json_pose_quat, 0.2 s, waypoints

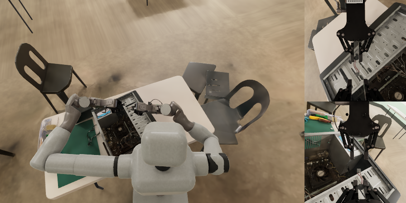R 395 162 247, 31 85 -42, 91 -13 39, 11. L 395 228 266, 19 -73 -66, -91 12 -39, 24. Camera -161 30 1217, 53 0 -85, -3 -100 -2
{"right": {"position": [0.395, 0.162, 0.247], "rotation": [0.205, -0.566, -0.625, -0.496], "gripper": 0.011}, "left": {"position": [0.395, 0.228, 0.266], "rotation": [0.155, 0.543, -0.732, 0.381], "gripper": 0.024}}

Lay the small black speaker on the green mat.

{"right": {"position": [0.394, 0.167, 0.250], "rotation": [0.208, -0.561, -0.629, -0.496], "gripper": 0.000}, "left": {"position": [0.393, 0.227, 0.267], "rotation": [0.157, 0.544, -0.730, 0.383], "gripper": 0.023}}
